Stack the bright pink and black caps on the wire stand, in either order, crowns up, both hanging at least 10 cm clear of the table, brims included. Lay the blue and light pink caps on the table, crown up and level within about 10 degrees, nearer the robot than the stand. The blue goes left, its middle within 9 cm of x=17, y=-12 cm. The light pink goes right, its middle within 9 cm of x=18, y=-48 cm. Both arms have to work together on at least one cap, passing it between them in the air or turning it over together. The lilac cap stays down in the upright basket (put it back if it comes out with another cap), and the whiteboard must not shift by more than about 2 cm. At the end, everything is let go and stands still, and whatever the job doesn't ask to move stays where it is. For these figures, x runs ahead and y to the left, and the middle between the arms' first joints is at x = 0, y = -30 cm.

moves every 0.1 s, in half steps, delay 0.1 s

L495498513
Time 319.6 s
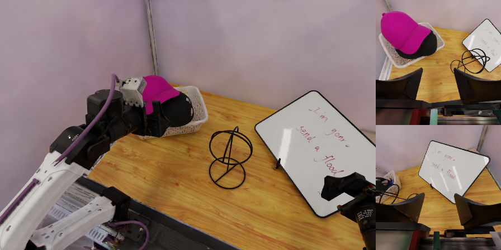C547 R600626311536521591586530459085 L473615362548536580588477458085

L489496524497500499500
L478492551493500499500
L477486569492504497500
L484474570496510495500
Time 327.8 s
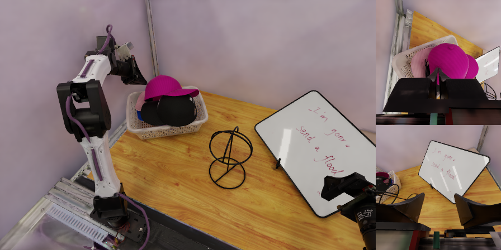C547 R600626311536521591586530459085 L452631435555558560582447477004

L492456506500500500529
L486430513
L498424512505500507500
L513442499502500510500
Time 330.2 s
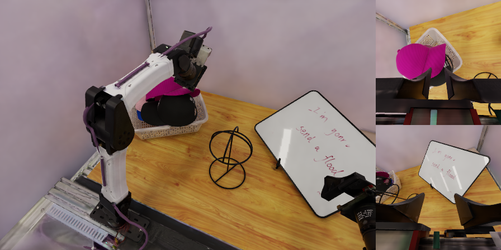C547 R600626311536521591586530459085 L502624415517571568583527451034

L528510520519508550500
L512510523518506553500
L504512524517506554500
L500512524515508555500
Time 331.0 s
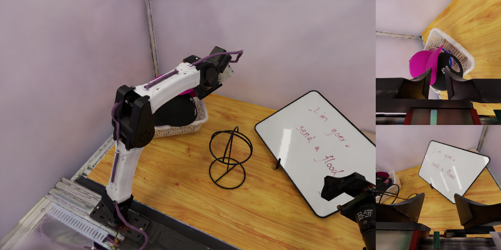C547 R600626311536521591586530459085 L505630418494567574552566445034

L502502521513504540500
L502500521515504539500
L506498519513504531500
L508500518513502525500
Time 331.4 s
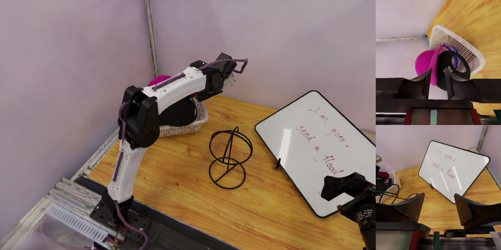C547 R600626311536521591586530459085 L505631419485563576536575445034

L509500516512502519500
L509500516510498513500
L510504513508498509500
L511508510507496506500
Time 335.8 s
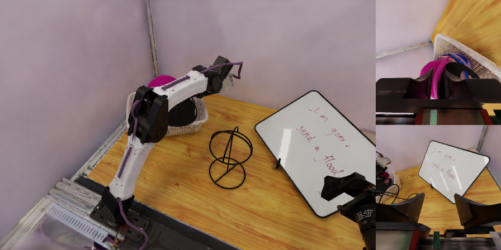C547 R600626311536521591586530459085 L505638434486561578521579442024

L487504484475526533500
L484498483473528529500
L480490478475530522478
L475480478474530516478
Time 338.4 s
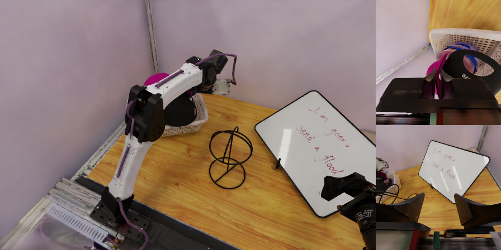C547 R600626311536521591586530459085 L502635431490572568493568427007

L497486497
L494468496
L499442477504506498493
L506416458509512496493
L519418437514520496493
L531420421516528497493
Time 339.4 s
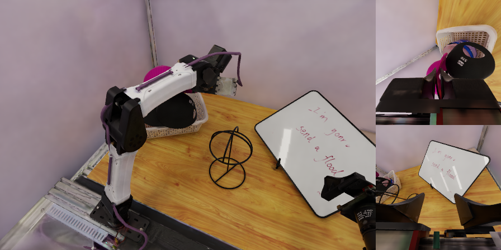C547 R600626311536521591586530459085 L507619413505564576485576437007

L550450439523530497493
L551444437524532496493
L549444437524530496493
L549442437524530496493
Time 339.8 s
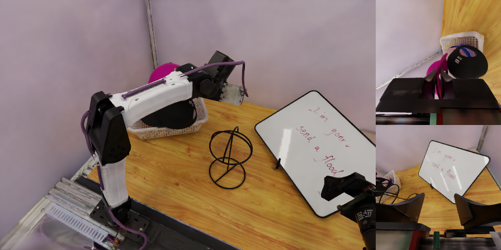C547 R600626311536521591586530459085 L513612402518557580478582447007

L549444437524530496493
L547450438523530497493
L548456434522530495493
L548458429524532494493
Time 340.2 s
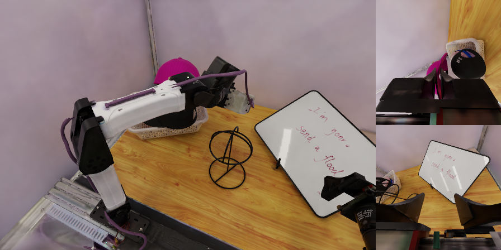C547 R600626311536521591586530459085 L519605391531548582473587459007

L545464433522530495493
L545468428521530493493
L546470426521532493493
L542476432518528492493
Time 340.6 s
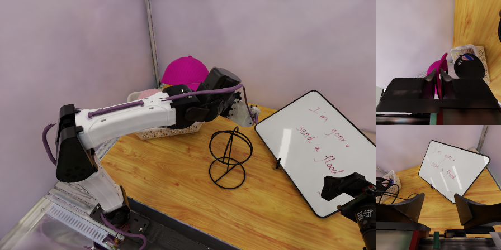C547 R600626311536521591586530459085 L523602379544540580471591471007

L542482425518530492493
L541486424519532489493
L538492427518530490493
L539496422518532490493
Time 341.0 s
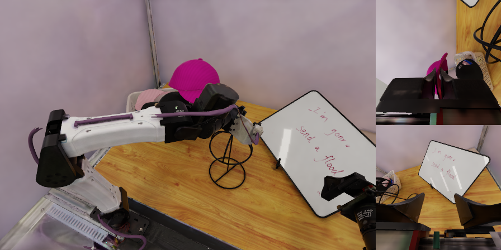C547 R600626311536521591586530459085 L527602366557533575470594482007

L540496420517532488493
L538502421515530489493
L536508417514532487493
L534510418513530486493
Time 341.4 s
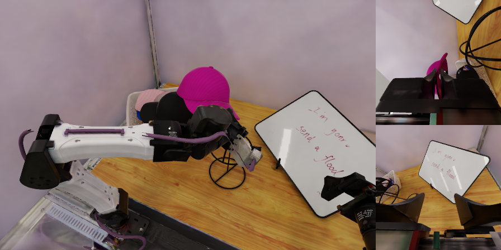C547 R600626311536521591586530459085 L530604356567527569471595490007

L531514415512530486493
L532514412512532486493
L531514410511532484493
L528514414513532484493
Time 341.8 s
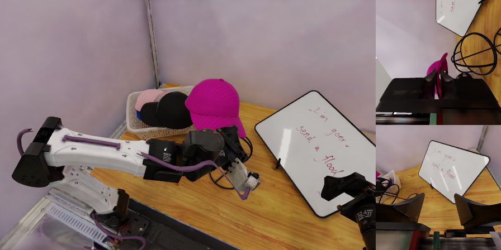C547 R600626311536521591586530459085 L533609341579521558475597499007

L525504437510524487493
L524498444509522485493
L524494449507520486493
L522502445508520488493
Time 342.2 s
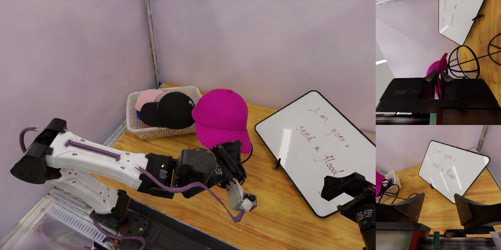C547 R600626311536521591586530459085 L534612332585515551480598504007

L521504447507520491493
L520500456505516491493
L519500463506514493493
L518498471505512496493
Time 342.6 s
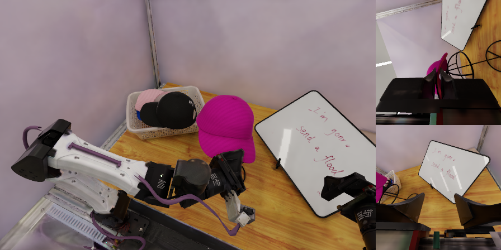C547 R600626311536521591586530459085 L535613326588512545484598507007

L517502473506512498493
L517506473506512498493
L518510471506512498493
L519510468506514498493
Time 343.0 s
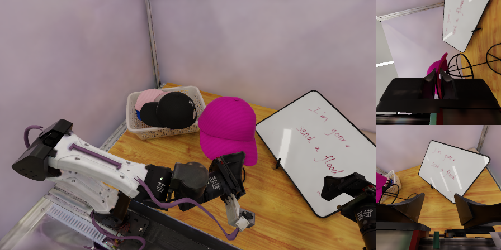C547 R600626311536521591586530459085 L535614324590510543485599508007

L520506470506512498493
L519506474504510500493
L519506479504510500493
L519508483505508502493
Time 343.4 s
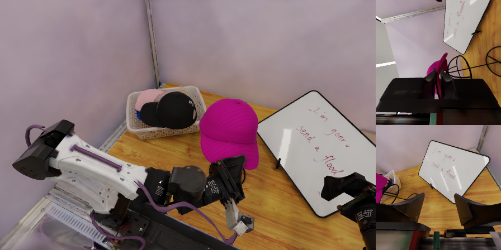C547 R600626311536521591586530459085 L535614322591508541487599509007

L517508484505508502493
L517508484503508503493
L517510484504508505493
L516510487503506503493
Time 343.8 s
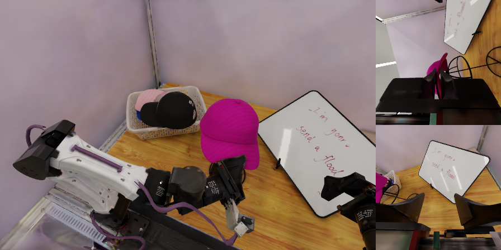C547 R600626311536521591586530459085 L536614322591508541487599510007

L510504489503506501493
L508498492
L502494495
L501494497
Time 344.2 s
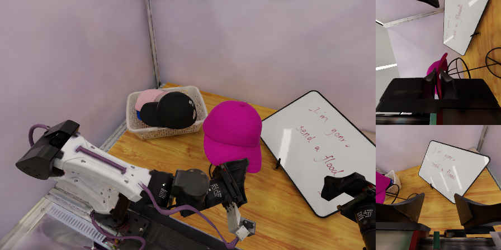C547 R600626311536521591586530459085 L537615321592508539486598511007

hold
hold
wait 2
L503514501502498495493
L508528503505498487493
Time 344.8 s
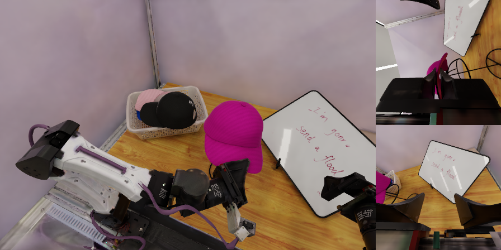C547 R600626311536521591586530459085 L537615321592508539487598511007

L510558502508498483493
L510582502511498484493
L504550505506498484493
L500530504503498481493
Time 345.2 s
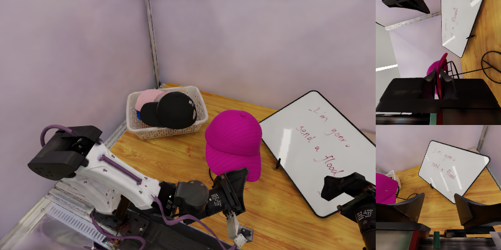C547 R600626311536521591586530459085 L539630320592506539486598517007

L495510504499498478493
L495518504499498483493
L494538502499498492493
L494530502499498494493
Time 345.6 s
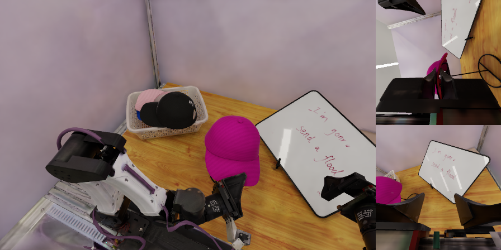C547 R600626311536521591586530459085 L539634320592501539492598517007

L494524502499498492493
L494516502499498494493
L494516502
L494514502
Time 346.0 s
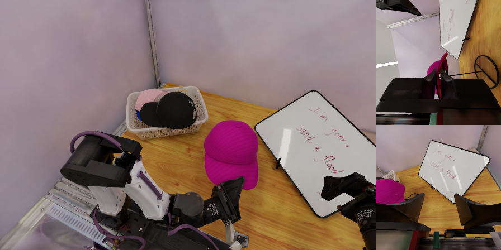C547 R600626311536521591586530459085 L539637320592498539495599516007

L494518502
L494518502
L494518502499498503535
L495518504499498503535
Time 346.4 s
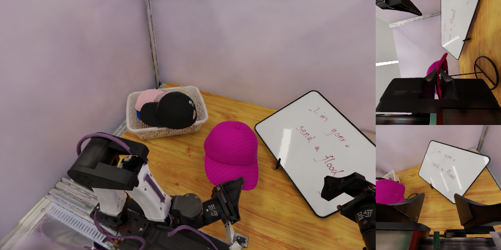C547 R600626311536521591586530459085 L538638320592496538497599517010

L495520504499498503530
L495524504
L496526506
L496524506
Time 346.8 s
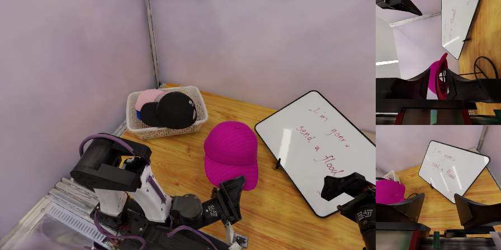C547 R600626311536521591586530459085 L538639320592496538498599517041

L496518506
L496518506
L496518506498498505500
L496518506499498507500
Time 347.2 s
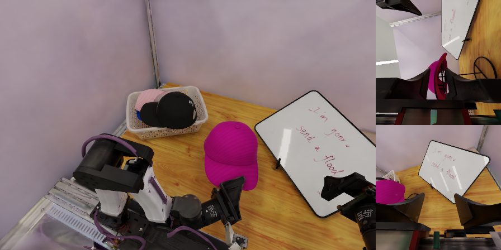C547 R600626311536521591586530459085 L538639320592495538498599516041

L498516505499498507500
L498514505
L500514504
L499510503
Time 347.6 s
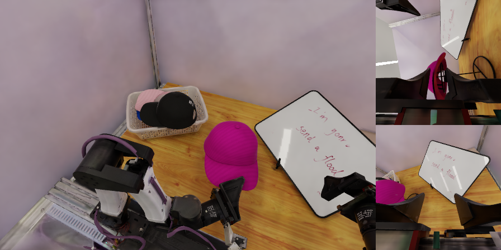C547 R600626311536521591586530459085 L538640320592497538496599517041

L499506503
L498504501
hold
hold
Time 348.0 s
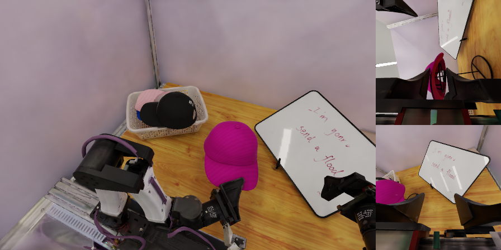C547 R600626311536521591586530459085 L538642320592499538494599516041

hold
L501496502
L500496500
L500496500
L500496500
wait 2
L494496496
L486496493
L463498485
L447494477
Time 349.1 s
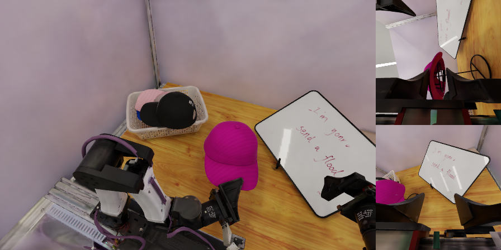C547 R600626311536521591586530459085 L536643320592500539493598516041

L432490494493496494540
L427486518485488491540
L431482552476480489532
L437486566469478489505
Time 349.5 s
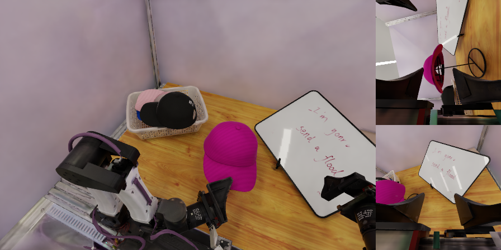C547 R600626311536521591586530459085 L525640320591499541496599512081

L449498568470480496500
L449510574470480500500
L450520571469482504500
L456526565471484508500
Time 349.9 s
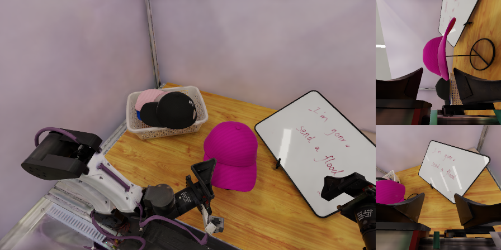C547 R600626311536521591586530459085 L516635333585498553505600496084

L457528562469486509500
L459532561467488510500
L464532557468490512500
L464524559466490506500
